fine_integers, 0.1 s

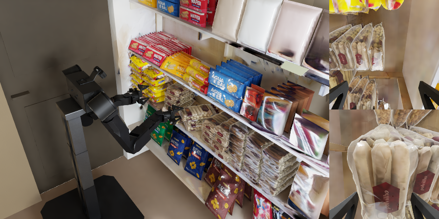R 715 -119 133, 95 -31 -1, 0 2 -100, 71. L 602 133 213, 100 -4 0, 0 -1 100, 97. Base. Camera -365 -1431 1321, 48 67 -56, 81 -58 0
71535,-11916,13322,-10276,14538,-14196,7148,60169,13326,21333,12328,11736,11836,9666,0,0,0

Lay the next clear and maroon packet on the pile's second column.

71568,-11970,13272,-10327,14536,-14204,6109,60165,13306,21339,12342,11711,11815,9834,-1,0,-2
